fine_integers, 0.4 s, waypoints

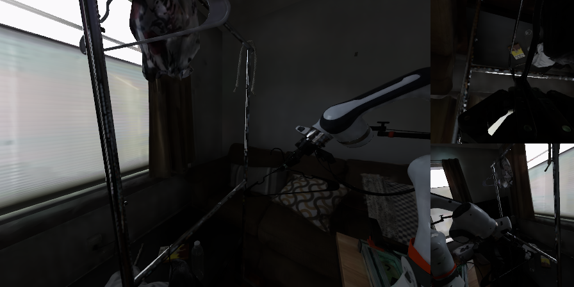R 391 -194 571, 60 19 -78, -26 96 3, 6. Camera 261 508 806, 59 -79 -18, -80 -60 -1
39107,-19391,57114,-3138,24486,1579,620

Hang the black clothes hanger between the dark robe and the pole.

40912,-18211,48547,-3836,23718,1502,33
